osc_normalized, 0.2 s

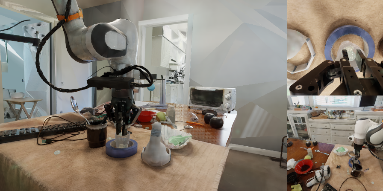R 469 34 74, -1 0 -100, -39 92 0, 16. Camera 176 -395 244, 67 74 -9, 75 -67 3

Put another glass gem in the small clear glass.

[0.000, 0.001, 0.004, 0.000, -0.004, -0.001, 1.00]
